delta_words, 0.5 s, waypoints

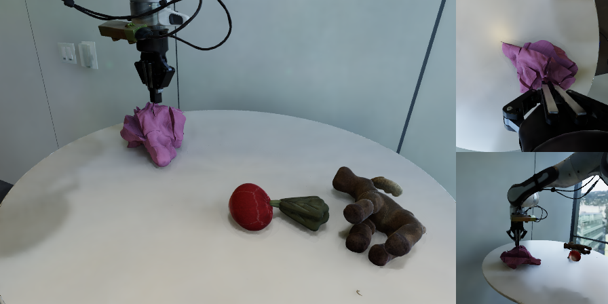R -177 226 775, -1 100 -2, -75 1 66, 9. Camera 352, 1 44 90, 100 -3 0

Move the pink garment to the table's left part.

R right 2 down 5 away 5 tipaway 1 ccw 1 close 9
